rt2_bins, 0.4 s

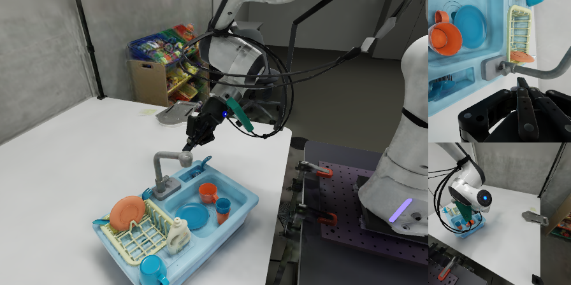R 543 28 223, 37 71 -60, 27 53 80, 0. Camera 289 549 640, 26 -78 -57, -95 -32 0

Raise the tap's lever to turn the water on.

0 127 122 122 148 118 126 255
